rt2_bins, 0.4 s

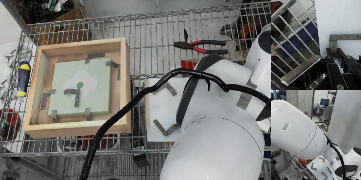R 659 -376 21, 2 0 -100, 54 84 2, 15. Camera 295 -207 866, 44 17 -88, 6 -98 -16

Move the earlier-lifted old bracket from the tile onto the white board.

0 128 128 128 128 128 129 254
